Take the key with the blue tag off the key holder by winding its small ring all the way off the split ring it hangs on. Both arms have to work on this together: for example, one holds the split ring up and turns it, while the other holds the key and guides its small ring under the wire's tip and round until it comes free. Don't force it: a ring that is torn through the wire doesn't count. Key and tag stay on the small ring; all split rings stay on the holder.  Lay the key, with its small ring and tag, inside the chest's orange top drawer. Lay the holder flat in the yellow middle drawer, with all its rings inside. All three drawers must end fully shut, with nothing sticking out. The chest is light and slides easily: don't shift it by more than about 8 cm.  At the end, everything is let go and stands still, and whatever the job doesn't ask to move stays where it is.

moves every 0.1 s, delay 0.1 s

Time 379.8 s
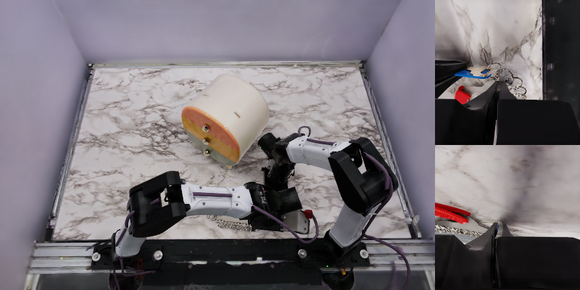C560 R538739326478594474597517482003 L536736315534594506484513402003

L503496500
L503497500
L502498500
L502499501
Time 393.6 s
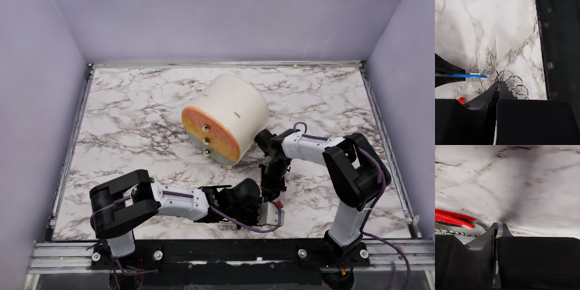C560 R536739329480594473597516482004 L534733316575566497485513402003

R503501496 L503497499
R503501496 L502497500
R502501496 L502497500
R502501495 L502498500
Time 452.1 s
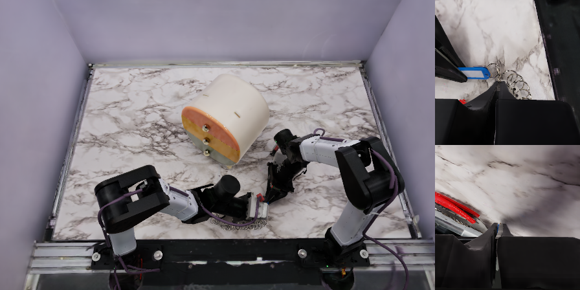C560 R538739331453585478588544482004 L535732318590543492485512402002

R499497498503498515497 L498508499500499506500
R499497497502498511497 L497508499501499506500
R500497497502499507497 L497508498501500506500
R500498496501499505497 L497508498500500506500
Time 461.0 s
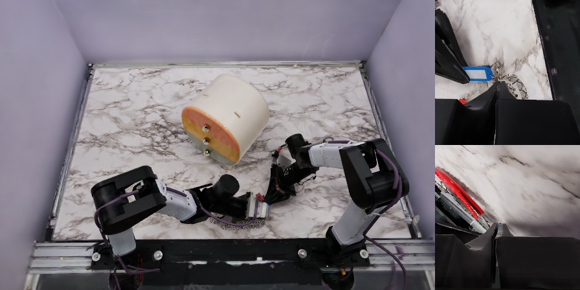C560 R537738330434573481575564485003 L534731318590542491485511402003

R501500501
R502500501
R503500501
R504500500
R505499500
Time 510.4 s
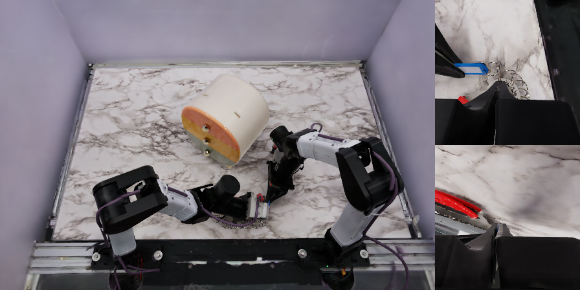C560 R539736331464590476593533483003 L535731318590543492486512402003

R495496502
R494497503
R495500504
R495503504
R497504503
R499505502
R501503501 L499502499
R503501501 L499502499
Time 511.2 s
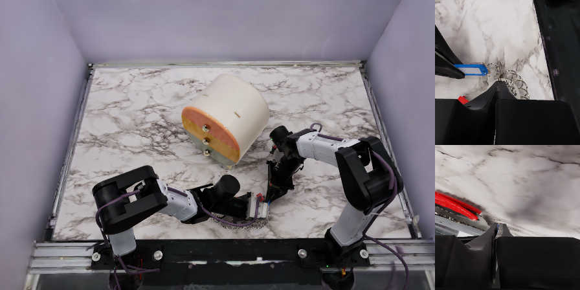C560 R539737331464590476593533483003 L535731318590542492486512402003

R502499500 L499502499
R501497499
R499496499
R497495500
R495496501
R494498502
R495500502
R495503503
R497504502
R499505501
R501504501
R502502500
R502499500
R501497499
R499496499
R497495500
R495497501
R494498502
R495501502
R495504502
R497505501
R499506501
R499505501
R499505501
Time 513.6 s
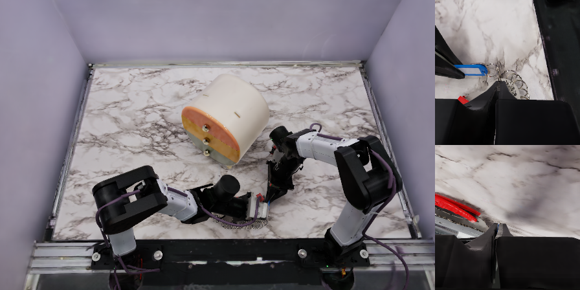C560 R539737331464590476593532483003 L535731318590542492485512402003

R499505501
R499505500
R499504500
R499504500
R499504500
R499503501
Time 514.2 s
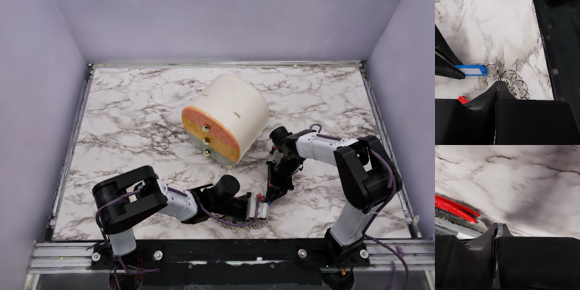C560 R539738331464590476593533483003 L534731318590543492485512402003

R500502501
hold
hold
hold
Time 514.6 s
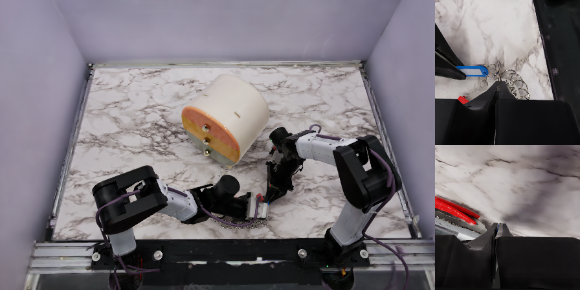C560 R539738331463590476593533483003 L534731318590543492485512402003

R500500501501500499498
R500500500500500498498 L500502500
R500501500500500496498 L500503500
R499501500500500494498 L500505500
R499501500499500493498 L501506500
R499500500499500492498 L501506500
R499498501499500492498 L501505501
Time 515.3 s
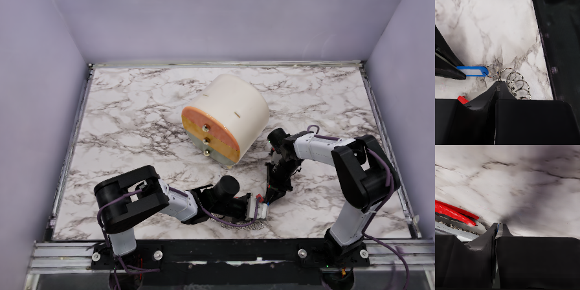C560 R538739331466591476594530482003 L534732317590543491485511402003

R499498501499500491498 L501505501
R500498502499500491498 L501505502
R500498502499500492498 L501505502
R500498502499500494498 L500505501
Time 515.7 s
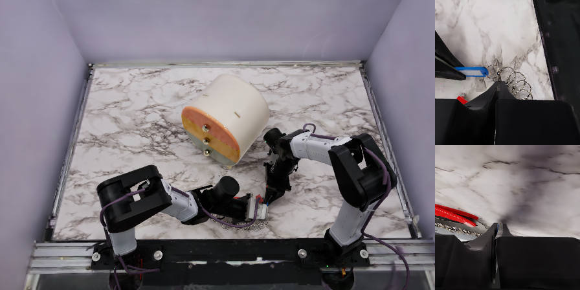C560 R538739330472592475595524483003 L534733318590542491485512402003

R500498502500500496498 L500504501
R499498502500500497498 L500504501
R499498502 L500504501
R499498502 L500504501
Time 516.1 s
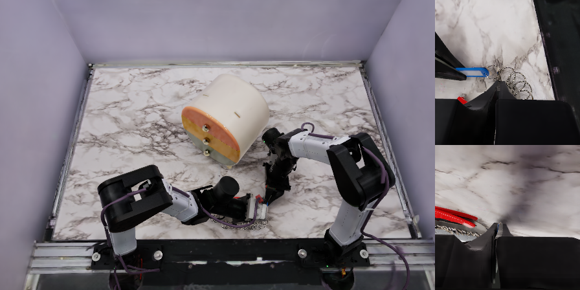C560 R538739330474593474596522482003 L534733318590542491485512402003

R499498502 L500504501
R499498502 L499504500
R498498501 L499503500
R497499501 L499503500
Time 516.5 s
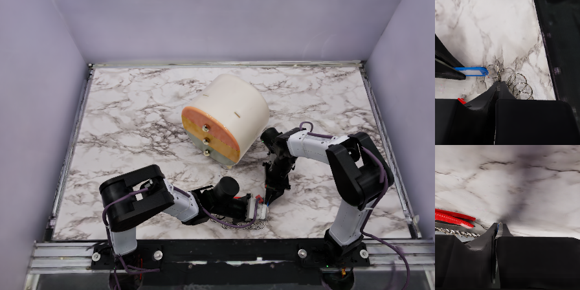C560 R539739331477594474597519483003 L535733318591542491485512402003

R497499501 L499503500
R497499501 L499503500
R498499501 L499502500
R498499501 L499502500
R498499501 L499502500
R498499501 L499502500
R498499501 L499502500
R498499501
R498499501
R498499501
R498499501
R498499501
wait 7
R500500500 L499501499
L499500499
R501500500
R503500499 L499499499
R503500499 L499499499
R504500499 L499498499
R504500499 L499498499
R504500499 L499498499
R503500499 L499498499
R503500499 L499498499
R503500498 L499498499
R503500498 L499498499
R503500498 L499498499
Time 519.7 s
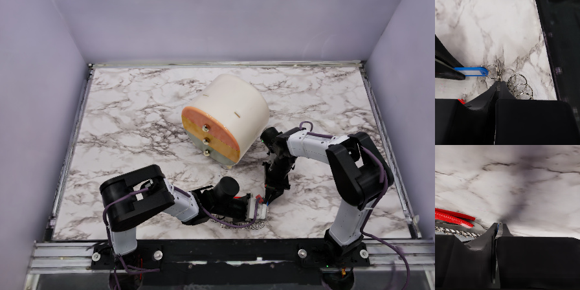C560 R539739331477594474597520483003 L535734318591542492486513402003

R503500497 L499498499
R502500497 L499498499
R502500497 L499498499
R502500497 L499498499
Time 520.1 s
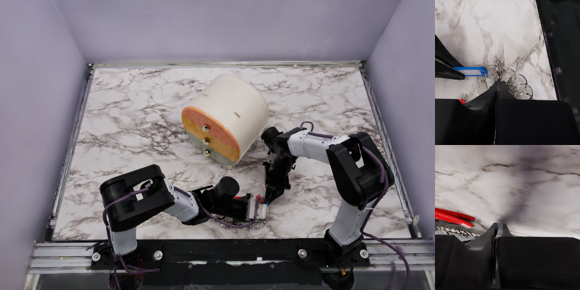C560 R539739331476594474596520483003 L535734318590542492486513402003

R502500497 L499498499
R502500497 L499498499
R502500497 L499498499
R502500497 L499498499
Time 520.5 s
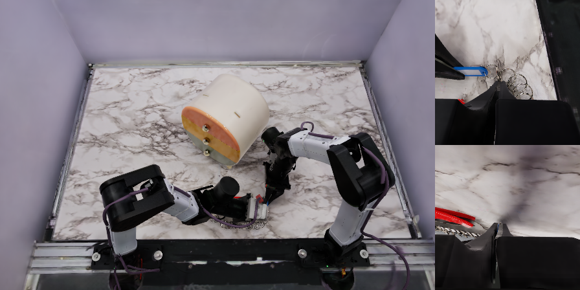C560 R539739331475594475596521483003 L535734318590542492486512402003

R502500497
R502500498
R502500498
R502500498
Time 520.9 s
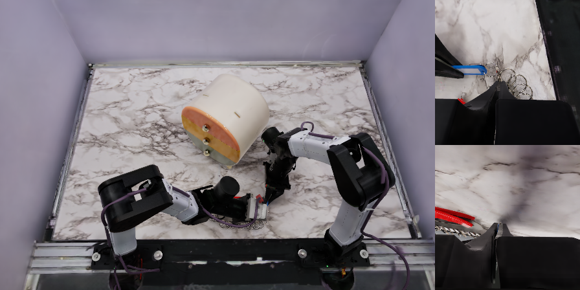C560 R539739331475594475596521483003 L534734318590543492486512402003

R502501499
R502501499 L501498500
R502501499
R502501499
R502501499
R502501499
R501501498
R501501498
R501501498
R501501498
R501501498 L501499500500500500514
L501498500500500500511
L502497501500500499508
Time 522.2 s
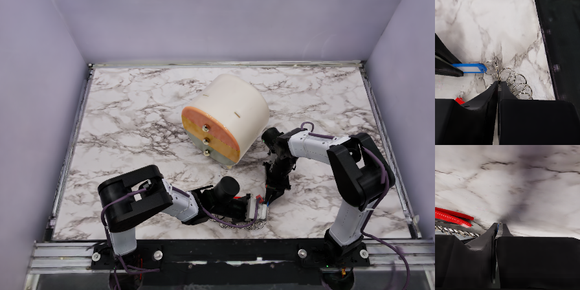C560 R539739331475594475596521483003 L534734318590544492485511402009

L502497501
L502497501
L502497501
L502497501
L502497501
L502497501
L502497501
L502497501
L502497502
L502497502
L502497502
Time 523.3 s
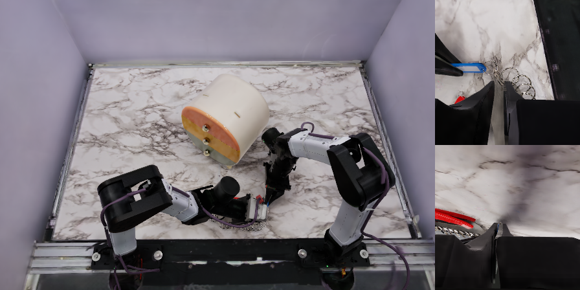C560 R539739331476594474596520483003 L534734317589544491485511402014

L502497502
L502498502
L502497502
L502497502
L502498502
L502498501
L502498501
L502498501
L501499501
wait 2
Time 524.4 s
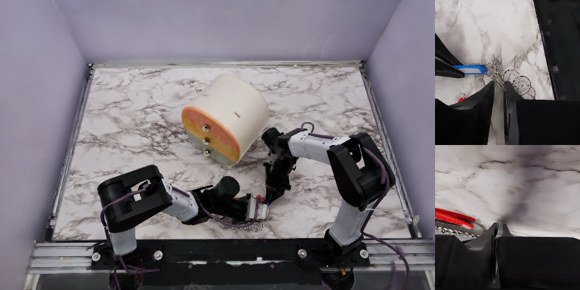C560 R539739331476594474596520483003 L534733318590543491485512402014

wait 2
R500499500 L499501500500500504500
R500499499 L499501499501499506500
R500498499 L498501499501499509500
R501498498 L496503497502499512500
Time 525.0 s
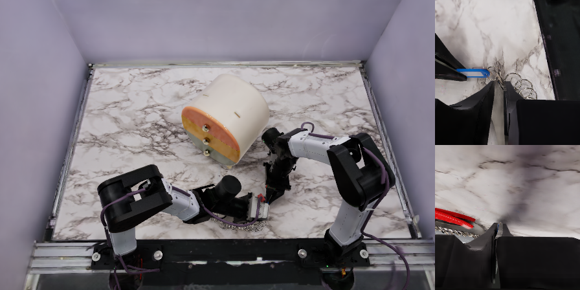C560 R539739331476594474596520483003 L535733318590544491485511402014

R500498499 L494503498503498514500
R500498499 L493504500503498515500
L491506501504497519500
L490507501505497523500
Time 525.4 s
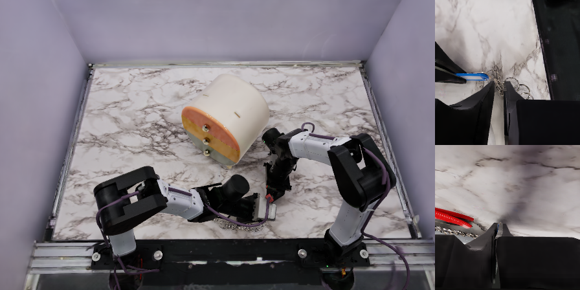C560 R539739330476594475596520483003 L537732317586551492485510402014

R500498499 L489507500506497526500
R500498499 L486508500506497528500
L482511501506497530500
L479515501505497532500
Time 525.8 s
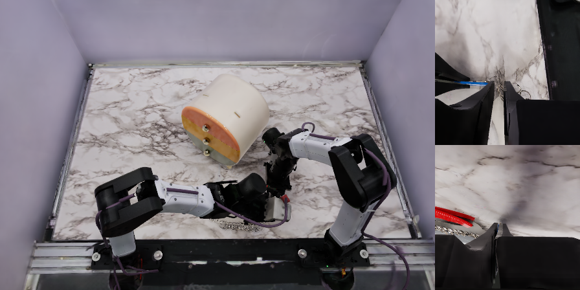C560 R539739330476594475596520483003 L540729317577564496486511402014

L477521500505497534500
L474526499504497536500
R500499498 L471525499504497536500
R500499498 L471521499505497535500
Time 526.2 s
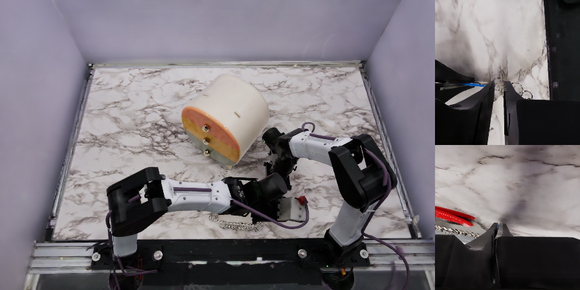C560 R539739330476594475596520483003 L543729318562579501486512402014

L471518499505497535500
L472516499505497535500
L471516499504498532500
L468515499503497529500
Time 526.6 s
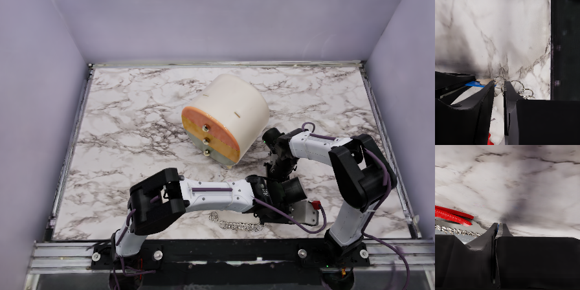C560 R539739330476594475596520483003 L544731318542590505485513402014

L466512499502498523500
L470509499502498517500
L473508499502499513500
L478507499502499511500
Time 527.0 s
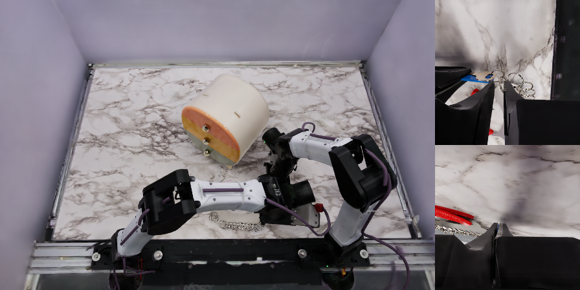C560 R539738330476594475596520483003 L542733318530595507484512402014

L481507498501500510500
L483506498501500508500
L488506498500500506500
L493504499500500504500
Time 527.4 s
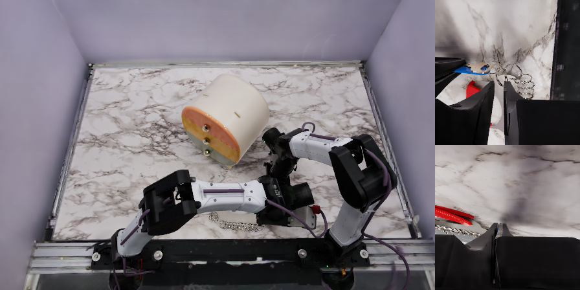C560 R539738330476594475596520483003 L538734318524597508484512402014

L496503499
L498502500
hold
L502499500
